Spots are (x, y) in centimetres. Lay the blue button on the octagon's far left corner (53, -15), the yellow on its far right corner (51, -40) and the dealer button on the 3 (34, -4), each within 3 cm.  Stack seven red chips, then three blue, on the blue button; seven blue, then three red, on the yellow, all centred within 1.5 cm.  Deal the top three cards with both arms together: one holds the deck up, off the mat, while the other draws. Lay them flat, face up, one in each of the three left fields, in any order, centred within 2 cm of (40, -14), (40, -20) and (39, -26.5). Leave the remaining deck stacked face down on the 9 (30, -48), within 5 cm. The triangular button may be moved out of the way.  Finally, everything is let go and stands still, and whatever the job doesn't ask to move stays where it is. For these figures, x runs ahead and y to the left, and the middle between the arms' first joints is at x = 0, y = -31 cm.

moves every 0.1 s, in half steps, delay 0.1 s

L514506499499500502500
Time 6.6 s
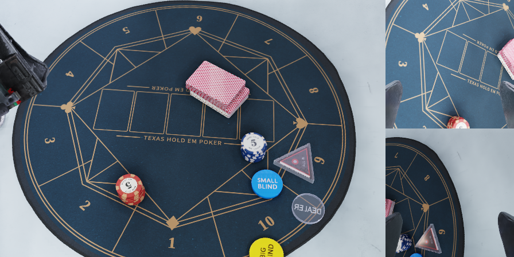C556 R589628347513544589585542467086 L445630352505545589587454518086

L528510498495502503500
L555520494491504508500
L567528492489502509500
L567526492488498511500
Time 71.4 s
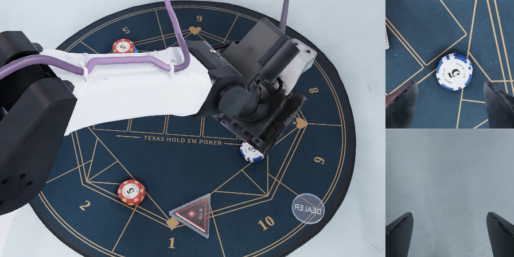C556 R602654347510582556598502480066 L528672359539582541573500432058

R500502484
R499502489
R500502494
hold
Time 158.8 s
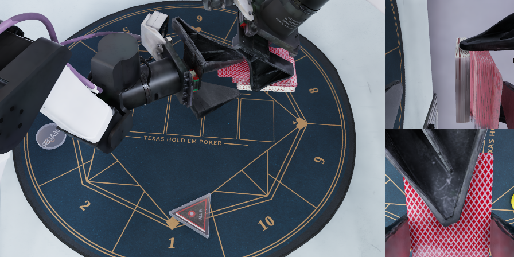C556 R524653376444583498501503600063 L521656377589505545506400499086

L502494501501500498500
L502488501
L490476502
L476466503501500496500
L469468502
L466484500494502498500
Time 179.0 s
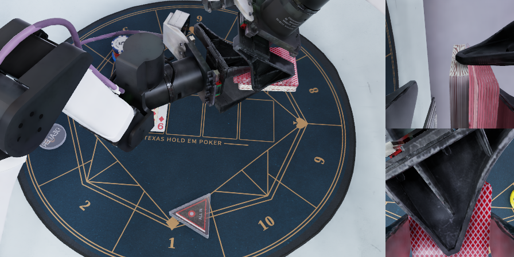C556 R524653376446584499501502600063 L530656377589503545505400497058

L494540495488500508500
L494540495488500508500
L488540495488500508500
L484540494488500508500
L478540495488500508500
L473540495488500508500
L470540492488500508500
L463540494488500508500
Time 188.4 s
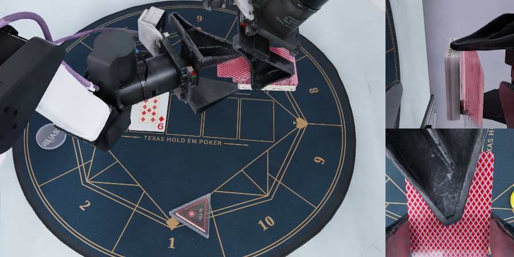C556 R524652376445583499501502600063 L520653378589502545504400497086

L461488496493502499500
L474510488490504502500
L482522482487506502500
L486524483489506504500
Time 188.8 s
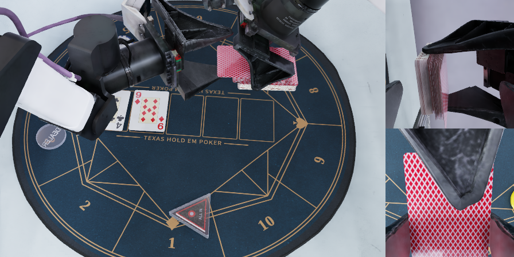C556 R524652376445583499501502600063 L515646379589499546502400495086

L488518487490504502500
L492516488492504503500
L493518486493502502500
L493518486493502502500
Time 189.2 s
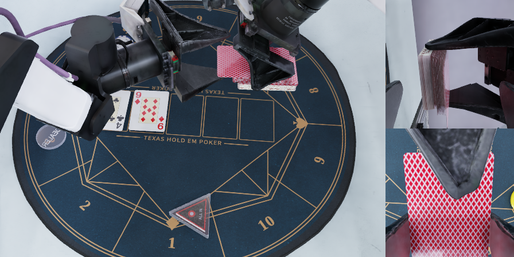C556 R524652376445583499501502600063 L514647379589500546502400497086

L492518488493502502500
L495514490
L497506495
L498502499
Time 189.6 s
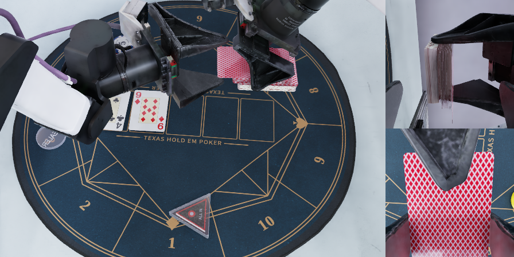C556 R524653376445583499501502600063 L514649378589502545502400500086

hold
hold
hold
L500500500500500500460
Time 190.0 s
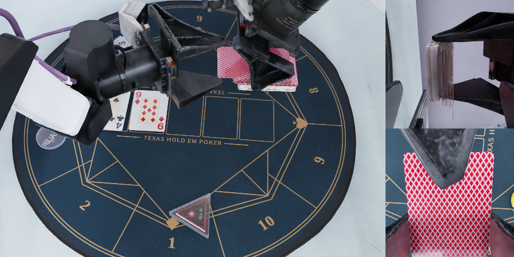C556 R524653376445584499501502600063 L513649377589502545502400500086

L500500500500500500460
L500500500500500500460
L500500500500500500460
L500500500500500500460
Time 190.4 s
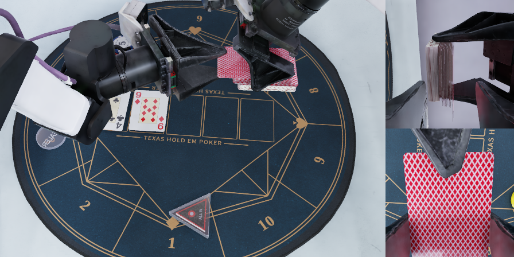C556 R524653376445584499501502600063 L513649377589502545502400500035

L500500500500500500473
hold
hold
hold
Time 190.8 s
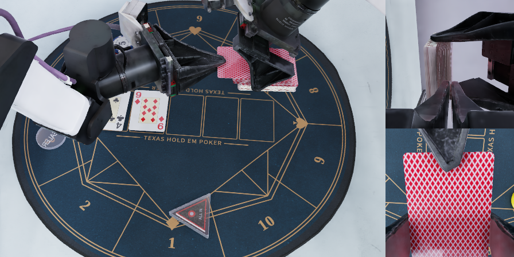C556 R524653376445584498501503600063 L513649377589502545502400500000

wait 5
L492500501
L486500501
L465494501
L446488501
L424484503
R512502505 L408478506
R522504505501504493500 L410480507
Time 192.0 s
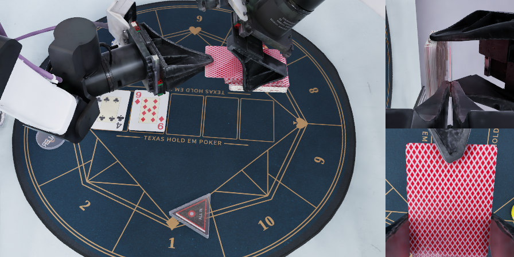C556 R520652375441581497498502600063 L508647377590502544502400501000

R538508509500508487500 L401492505495484506500
R550512509499512483500 L395506505490470512500
R563516509497514479500 L395522502484456518500
R574518516498516477500 L397536506480448523500
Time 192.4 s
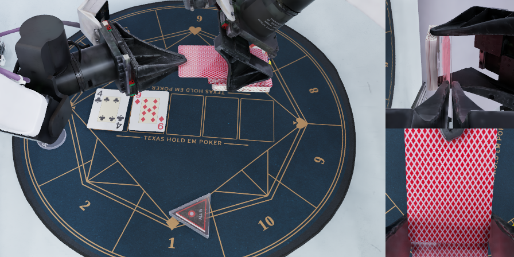C556 R514650374436577495493500600063 L499645375589504545504400502000

R552510510497512485500 L421546506479448524500
R510500495 L446554496476454524500
R478494486500494503500 L459550499479462521500
R469492487500492506500 L465544504483468517500
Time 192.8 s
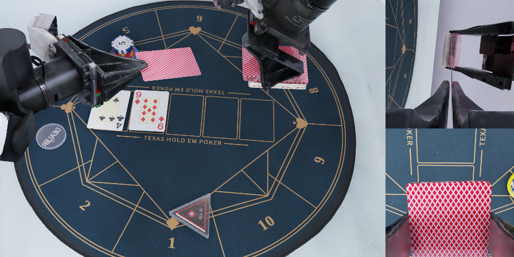C556 R528654378447585501505502600063 L483648373573517566512402513000

R482492487500498506500 L478534507519490545500
R498494487500504506500 L488528505554508575500
R520500480500516506500 L495520506584526601500
R534492476505526507500 L500510506599534614500
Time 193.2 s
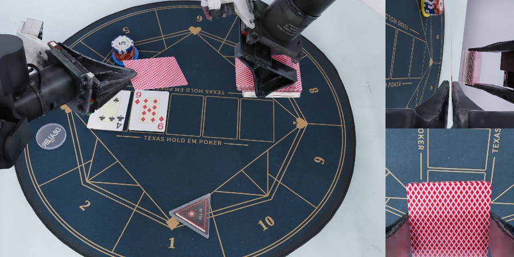C556 R526657374449586497502505600063 L479652373565525572531405505000

R544480477510536506500 L505506510606540622500
R547472485516542506500 L504502514610542626500
R553478493517546504500 L501500517613542626500
R556490496515548505500 L498500517613542626500
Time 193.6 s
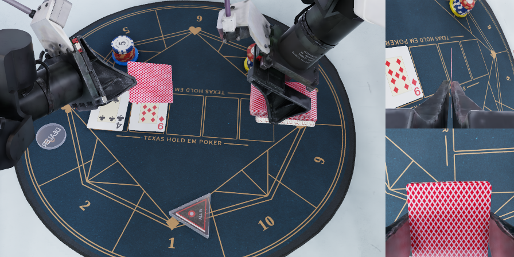C556 R531659365449586499512508599063 L479653372565527571567436462000

R556498496513548503500 L496498517615540627500
R556500496513548503500 L497500516615540627500
R552504497513546503500 L495502512613540629500
R550508500513544503500 L494506510612540628500
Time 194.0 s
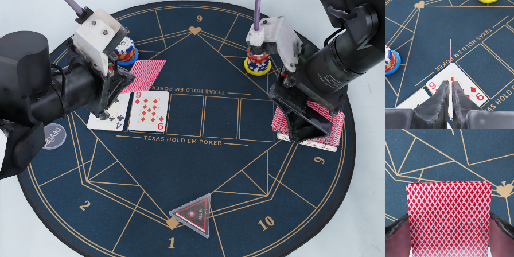C556 R542662357452587510533507594063 L480653373565527571569518430000

R536522510513536503500 L495498512615540627500
R528534516513530503500 L497490513617542624500
R515542526513520503500 L500488513617544624500
R510544532515516505500 L502490513617544624500
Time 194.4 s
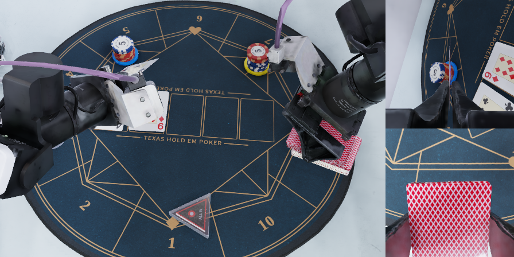C556 R547667353455588516545507589063 L479654372564529571530575441000

R503540539516512506500 L515500510581530590500
R503544539515510505500 L527504505545516555500
R501538538512508505500 L552512500507500522500
R503534534510508503500 L569522499483488504500
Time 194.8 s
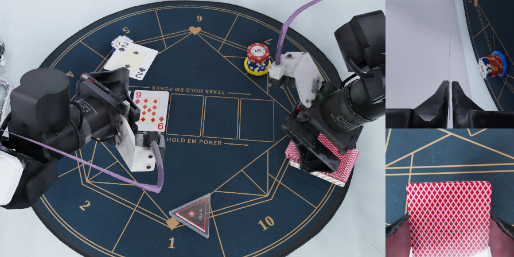C556 R548675353455587520548505588063 L479654373563530571479595478000

R504520532509508502500 L581536501466478494500
R504508530509508502500 L580548502454470487500
R505504528507508504500 L549548505459472489500
R505504525506508502500 L538556501458472490500
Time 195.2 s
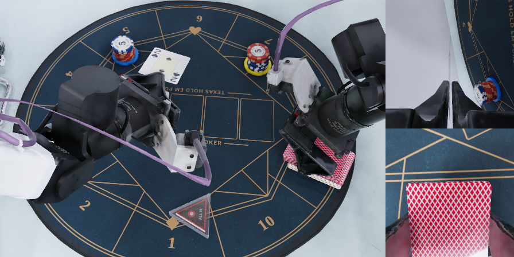C556 R548678354455587521548504588063 L493655371562537569481593468000

R505504522506508502500 L531556500462474491500
R506504521503508503500 L541552498464476493500
R506504518503506503500 L541544495470480492500
R504504514 L528544498477484493500
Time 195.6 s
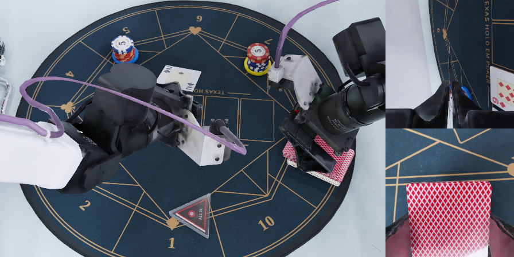C556 R548678356455586523550503587063 L499661371557545568488587452000

R499500507 L516542500483486496500
R497498503 L513542500487490497500
R497496500 L516536500491492498500
L520528501493494496500
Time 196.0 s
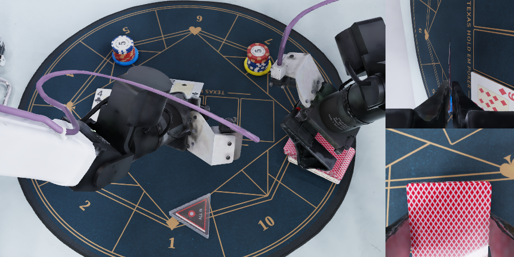C556 R549678357455586525551502586063 L500666371555550567492583445000

L519522503495494496500
L519518506498494496500
L519516506500496494500
L519512506501496496500
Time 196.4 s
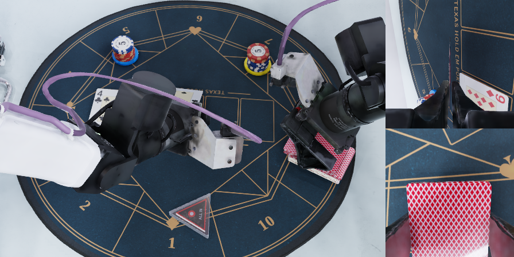C556 R549678357454586525551502586063 L500669370553552566492581442000

L519508506
L517506504
L517506504
L517506504
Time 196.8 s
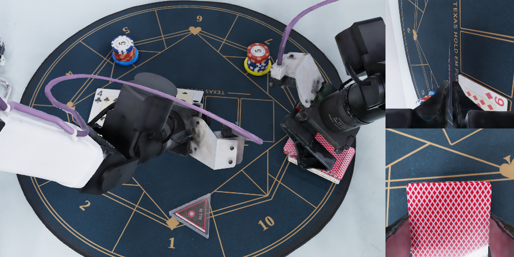C556 R549678357454586525551502586063 L500670370553552567492582443000

L516506503
L515504505
L509496505
L505492507
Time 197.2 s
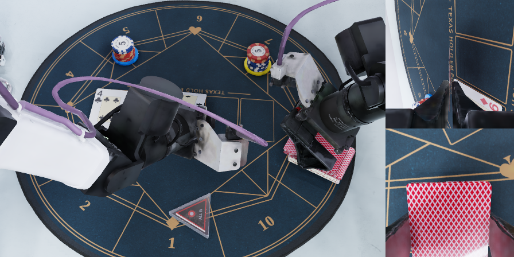C556 R549678357454586525551502586063 L502671370553552567493581442000

L502496504
hold
hold
hold
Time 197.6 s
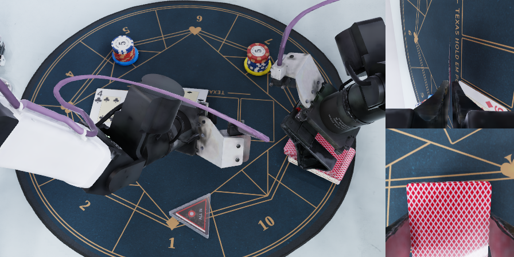C556 R549678357455586524551503586063 L502670371553551568495582443000

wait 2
R499502502
R500506503
R500516503
R500524503
R497528503 L501508496
R499532502499500502500 L501516496
R500530500 L504524495498502499500
R500528500 L505526494
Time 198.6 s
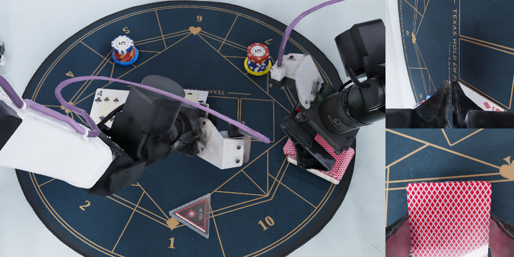C556 R549679357454585525551502586063 L502671371553551568494582443000

R500526497 L502518494
R500524497 L501510493
R500524497497500500523 L498504493500500497540
R501524496497500500523 L497506492498500499540
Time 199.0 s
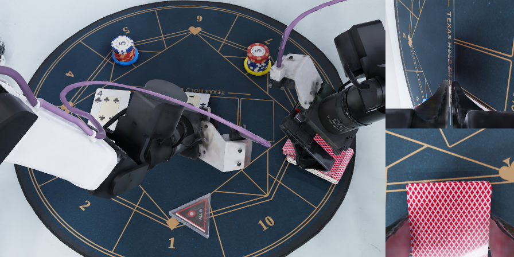C556 R548680358454585525551502586063 L503674371553551568494582443000

R501520496497500500519 L495508490498500499538
R501514496 L495510490497500500507
R501506498 L495510490
L495506493
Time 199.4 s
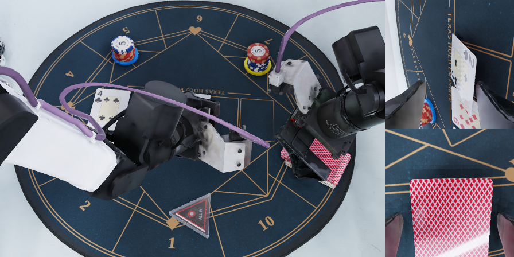C556 R548682357454585524551503586085 L503674371554550568495582443044

L498504496
hold
R501496498 L498498493
R500490497 L498496487
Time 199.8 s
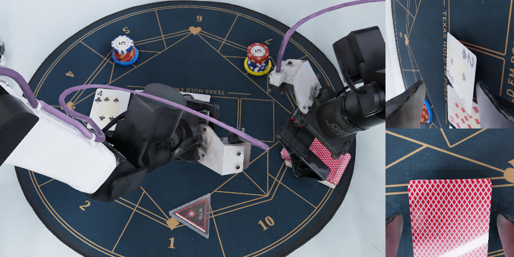C556 R548682357454585525551503586085 L503675370554551567495581442044

R501466498 L496494470
R500444497 L497484458
R500410500 L496442452504498495500
R498376509 L494400455507496492500
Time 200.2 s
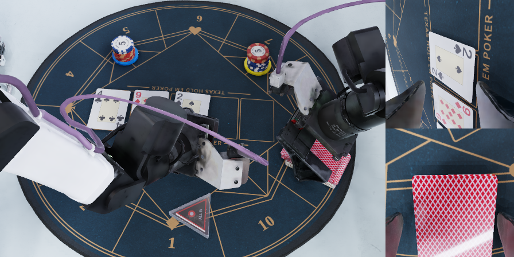C556 R549682356455586522551505586085 L502677364554554565492580440044

R498356509506500502500 L483388477500482482505
R500356500 L468404494491470474505
R503388487 L457448508481462470507
R506416481 L454470513475458471500
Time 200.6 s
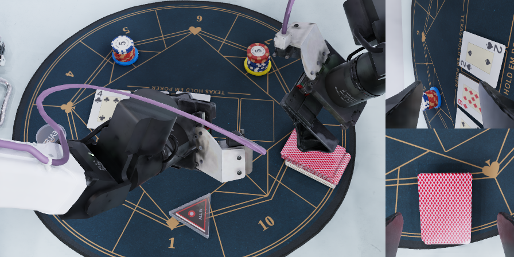C556 R548664360453584526551501586085 L502661360556546569505581442049

R507450477494500498500 L459468520477456465507
R506466481 L458456527481454460505
R505470488 L460448531484454457508
R502468494 L460448531484454457505
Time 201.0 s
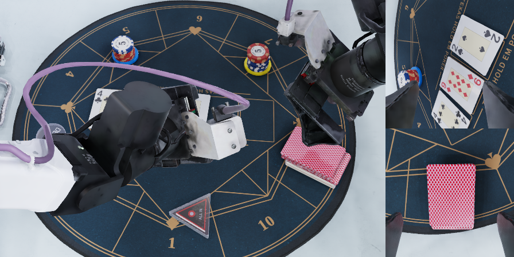C556 R548659358454586523551504586085 L497660360550547573527571435057

R501466498 L460448531482454456507
R500468503 L460448531484454454500
R500476503 L460448529484452454507
R499490502 L460450529485452456505
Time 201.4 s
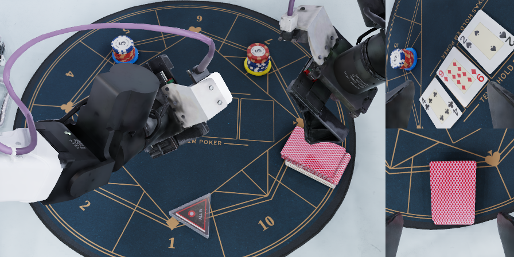C556 R548656357454585524551503586085 L493655363544544578553558438064

L459450526484454457507
R500506500 L458450527484454457505
R500506500 L455450528482454456507
R500504503 L457448526482452456505
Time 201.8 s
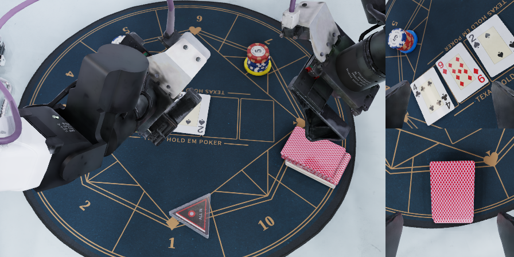C556 R549655357454585525551503586085 L488651366536544582574540446072

R500504503 L456452523484454457507
R502504501 L459456520486458461505
R500504503 L463462516489464470500
R500504503 L466464515491470474500
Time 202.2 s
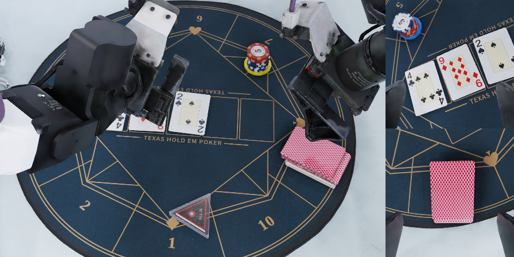C556 R549654357454585525551503586085 L484647368529545585589520459080

R499504502 L470464514493472478500
R502504501 L469462515494474479500
R502504501 L471460515496476480500
R502504501 L471460515497476482505
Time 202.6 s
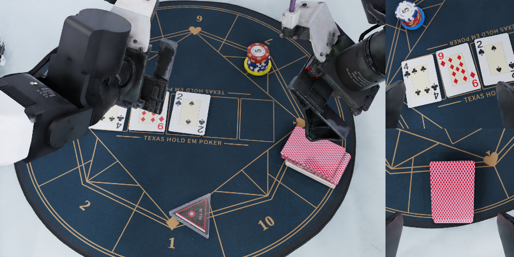C556 R549654357454585525551503586085 L482646369524547585595508469080

R502504501 L473460513497478482505
R502504501 L477464512499482489500
L478466510501488493500
L481468510503490497500
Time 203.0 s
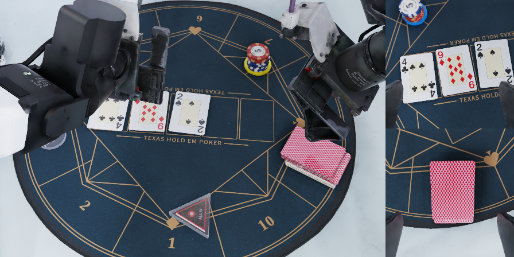C556 R549655357454585524551503586085 L481645370521548585597501475085

L482470508504492498500
L484468510505494497500
L482468511507494498500
L485470511506494500500
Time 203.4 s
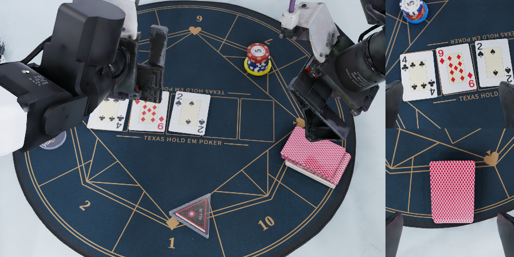C556 R549655357454585524551503586085 L480644370520549585597499477085

L492480506
L497492503
L498506499
L500508497
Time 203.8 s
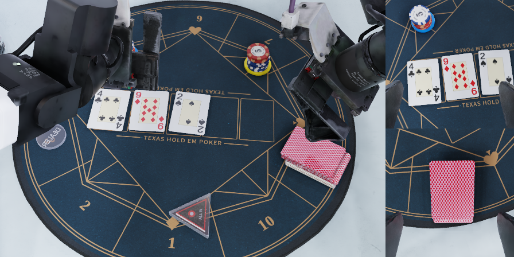C556 R549655357454585524551503586085 L479640372519546587598499479085

L501506498
L501504498
L501504498
L501504498
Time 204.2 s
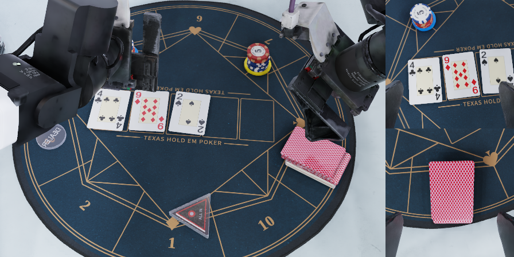C556 R549655357454585525551503586085 L478640372518547587598499480085

L501504498
L501504498
L500504500
L500504500
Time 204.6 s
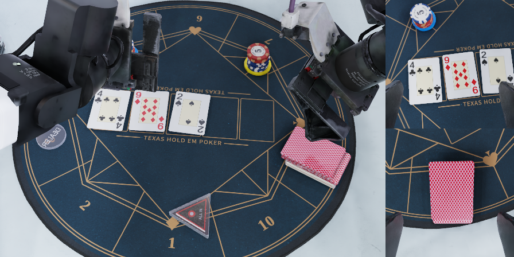C556 R549655357454585525551503586085 L478640372518547587598499480085

hold
hold
L501504498
L500504500
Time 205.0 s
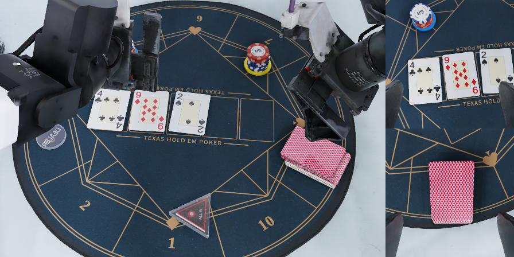C556 R549655357454585525551503586085 L478640372518547587598499480085

L500504500
L500504500
L501504498
done
